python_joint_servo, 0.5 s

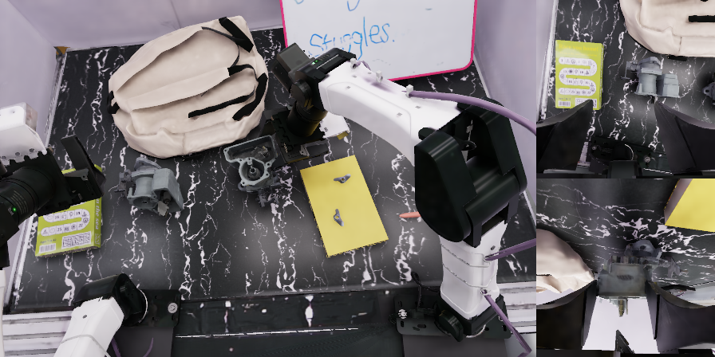R joints 37 122 97 -57 -17 105, 317 27 81, -6 31 -95, -92 -38 -7, 67. L joints 16 45 55 -56 1 0, 199 359 213, 69 17 -71, 26 -97 2, 86. Camera 9 -19 717, 36 8 -93, 2 -100 -8
right.servo_j([0.641, 2.127, 1.694, -0.995, -0.297, 1.834])
right.gripper.move(0.067)
left.servo_j([0.275, 0.784, 0.954, -0.971, 0.023, 0.007])
left.gripper.move(0.086)

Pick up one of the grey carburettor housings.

right.servo_j([0.598, 2.028, 1.499, -0.911, -0.415, 1.908])
right.gripper.move(0.026)
left.servo_j([0.155, 0.789, 0.910, -0.930, 0.132, 0.103])
left.gripper.move(0.081)
